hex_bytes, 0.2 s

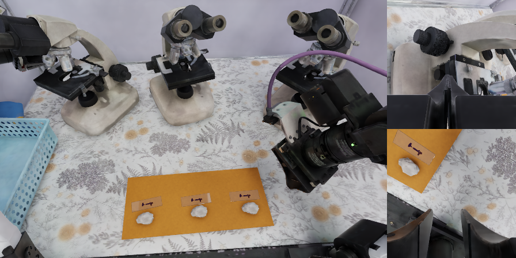R 211 442 213, -23 93 30, 77 -1 63, 39. L -414 381 561, 70 23 68, 61 -69 -40, 0. Camera 571, -1 79 61, 100 1 0

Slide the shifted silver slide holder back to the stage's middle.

8008008008008008008D87F97ED7F37FD8067F2FFF
